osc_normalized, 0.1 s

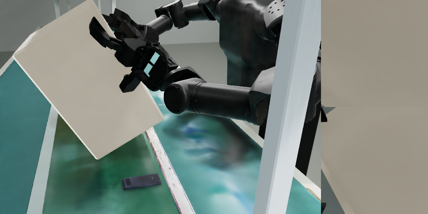R 505 -158 473, 53 71 47, -77 63 -7, 108. L 504 82 464, 44 -72 54, 78 60 16, 108. Camera 562 998 566, -22 -90 -38, -97 24 0

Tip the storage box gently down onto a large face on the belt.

[-0.024, 0.001, 0.000, 0.000, 0.000, 0.000, -1.00, -0.024, 0.002, -0.002, -0.001, 0.001, -0.003, -1.00]
